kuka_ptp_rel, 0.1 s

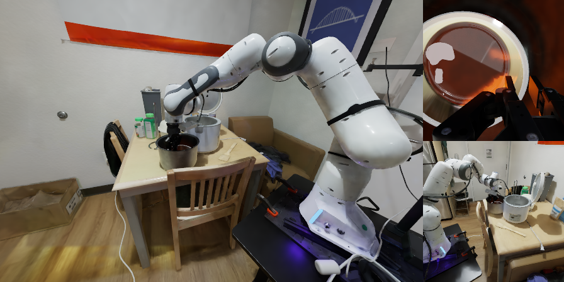R joints 14 40 9 -89 1 128 -10, 641 286 97, -7 12 -99, -49 86 13, 24. Camera 16 574 481, 67 -61 -42, -65 -76 5

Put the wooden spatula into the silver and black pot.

PTP_REL {A1 -0.08, A2 -0.85, A3 0.06, A4 0.03, A5 0.07, A6 -0.90, A7 0.03}
GRIP(24.4)
